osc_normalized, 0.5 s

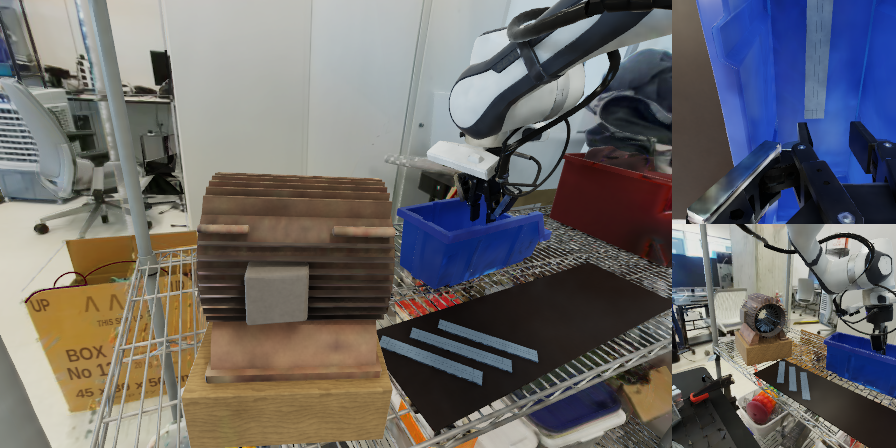R 791 -58 110, 6 -24 -97, 97 25 0, 36. Camera 267 423 365, 87 -27 -42, -26 -96 7

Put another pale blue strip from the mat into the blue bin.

[-0.008, 0.001, 0.388, 0.006, 0.000, -0.009, 0.20]
